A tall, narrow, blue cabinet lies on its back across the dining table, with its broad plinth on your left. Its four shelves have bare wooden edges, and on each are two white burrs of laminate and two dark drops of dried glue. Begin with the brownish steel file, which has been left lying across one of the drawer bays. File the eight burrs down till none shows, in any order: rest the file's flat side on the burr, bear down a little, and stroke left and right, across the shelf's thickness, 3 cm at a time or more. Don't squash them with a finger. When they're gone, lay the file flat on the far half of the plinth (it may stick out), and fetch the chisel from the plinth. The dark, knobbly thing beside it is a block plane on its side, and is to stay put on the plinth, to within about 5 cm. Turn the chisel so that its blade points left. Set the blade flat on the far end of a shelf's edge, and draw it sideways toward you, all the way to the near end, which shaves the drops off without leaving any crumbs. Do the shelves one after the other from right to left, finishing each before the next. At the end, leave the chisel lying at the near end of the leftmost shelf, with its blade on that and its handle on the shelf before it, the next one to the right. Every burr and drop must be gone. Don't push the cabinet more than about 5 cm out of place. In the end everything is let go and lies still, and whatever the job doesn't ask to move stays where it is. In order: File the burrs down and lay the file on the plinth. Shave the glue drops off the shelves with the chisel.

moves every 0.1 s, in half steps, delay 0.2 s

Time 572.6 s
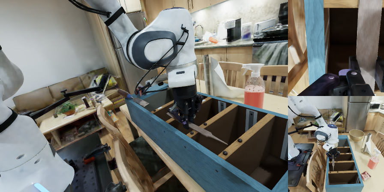C523 R519583352500600501587499549022e442434330

R487512513
R506506476
R522502448
R531502430
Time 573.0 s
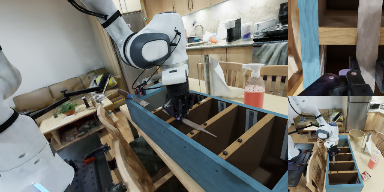C523 R517583359500600501587499550022e442434331

R533504431
R532508442
R511508488
R492512525
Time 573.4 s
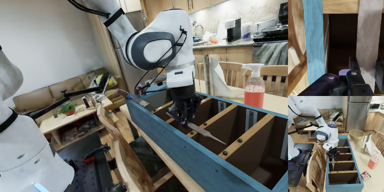C523 R520583351501600501587499548022e442434330

R477510554
R467510570
R463510569
R464510558
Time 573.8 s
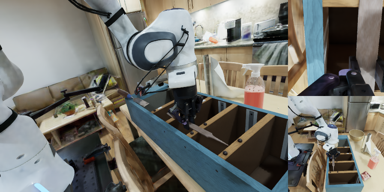C523 R520583352501600501587499549022e443434330

R484510514
R501504480
R506502470
R515502458
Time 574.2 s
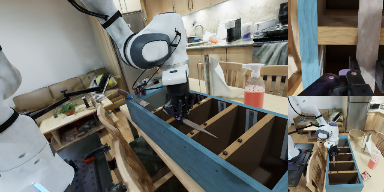C523 R517583359501600501587499550022e442434332

R516502454
R518502455
R517506462
R516508472
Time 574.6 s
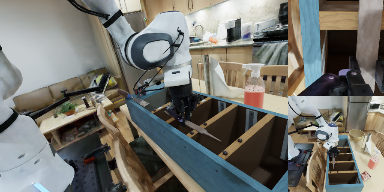C523 R519583354501600501587499549022e442434331

R515512479
R515512479
R516514477
R519514476
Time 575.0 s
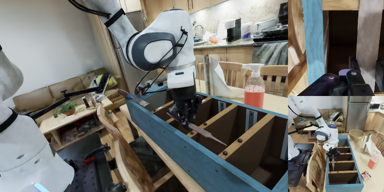C523 R520583351501600501587499549022e443434330

R515510479
R513510484
R510514489
R509516491
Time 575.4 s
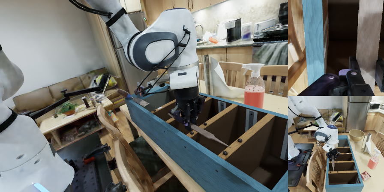C523 R521583349501600501587499549022e443434329

R508518493
R500500500500500500490
hold
hold
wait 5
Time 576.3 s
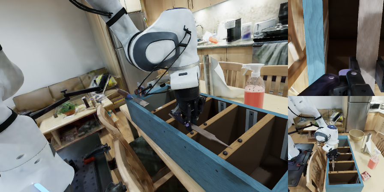C523 R521583348501600501587499549022e443434329

hold
hold
hold
hold
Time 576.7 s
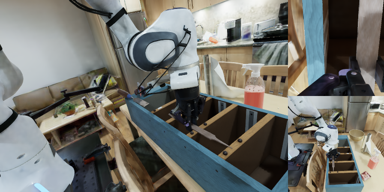C523 R521583348501600500587499549022e443434329

hold
hold
R500482500
R500462500
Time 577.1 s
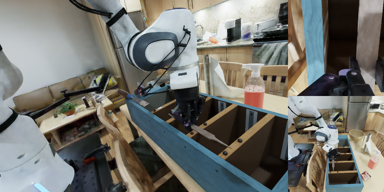C523 R521583349501600501588499548022e443434330

R495444511
R486426522
R466430554
R448440581500504504490
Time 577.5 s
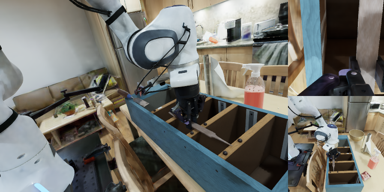C523 R522580350502600501587497549022e441433330

R428458607500506504490
R418474618497506505490
R418484618497506505490
R422488610497508505490
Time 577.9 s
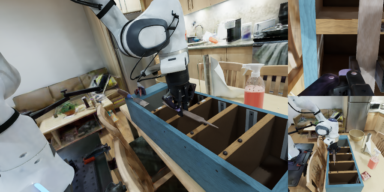C523 R517574362502600502587497550022e436431331

R438502587496508503490
R451512565496508503490
R469528534496506503490
R487540513496506503490
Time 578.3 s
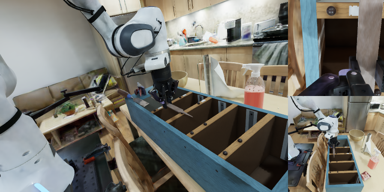C523 R506575380500600503587498549022e433430335

R499542502
R504538500
R509524500
R511512501
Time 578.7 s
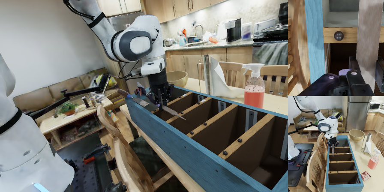C523 R502580383498600502588501548022e435432337

R511502501
R513498502
R513496502
R513498502
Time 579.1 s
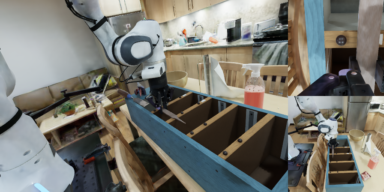C523 R502582383498600502588501547022e437433338

R511498501
R509498500
R505500498
hold
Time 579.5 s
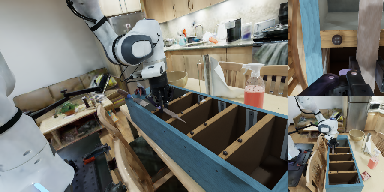C523 R503582383499600501589500546022e437433338

hold
hold
hold
hold
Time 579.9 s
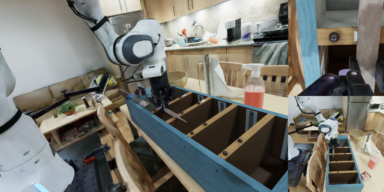C523 R503582383499600501589500546022e437433338

hold
R509500482
R518502464
R526506448
R531510439
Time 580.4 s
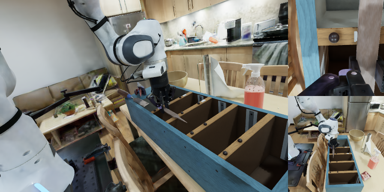C523 R504582382499600501589500546022e438433338

R528512445
R524510454
R504508493
R489506521
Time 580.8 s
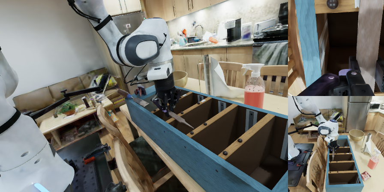C523 R507583375499600501590501544022e439433336

R477504542
R467504562
R466504563
R467508555
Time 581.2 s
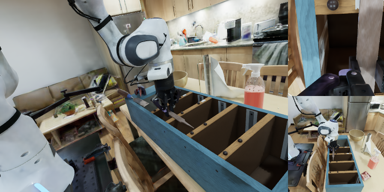C523 R507583377499600501589501545022e439433336

R491510513
R513514475
R527516446
R535516430
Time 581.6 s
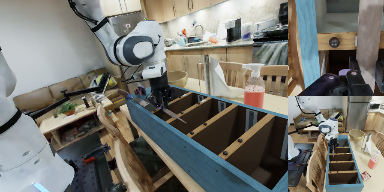C523 R503583384499600501589501546022e438433338

R534514432
R528508440
R505506482
R484508519
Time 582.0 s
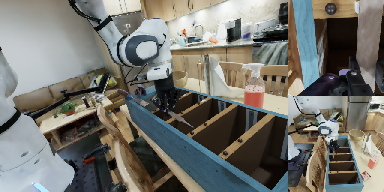C523 R508583376499600501590501544022e440434336

R473508540
R463508560
R461508563
R465508556
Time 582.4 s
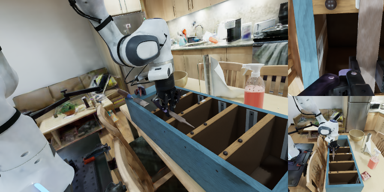C523 R507583378499600501589501546022e440434337

R486504515e494500512
R499506493
R506502479
R513502466
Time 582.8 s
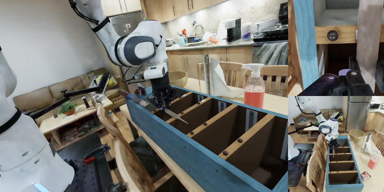C523 R504583382499600501589501546022e439434338

R514502464
R513502466
R512502468
R507502472
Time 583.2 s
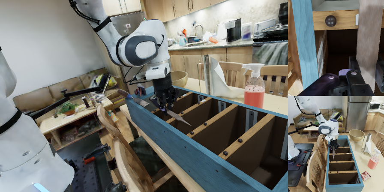C523 R506583379499600500589501545022e439434338

R506506476
R505508478
R505512478
R506516476
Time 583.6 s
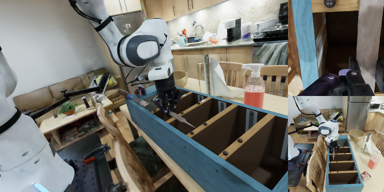C523 R508583375499600500589501545022e440434337

R504514479
R502514483
R501516485e506504501
R502516483
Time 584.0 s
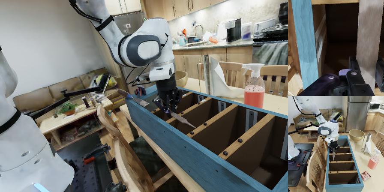C523 R509583374499600500589501545022e440434336

R499514488
R500500500500500500490
hold
hold
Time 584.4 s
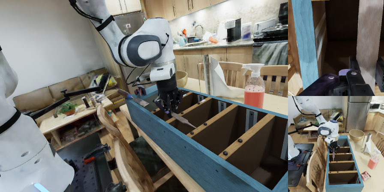C523 R509583373499600500589501545022e440434336

hold
hold
hold
hold
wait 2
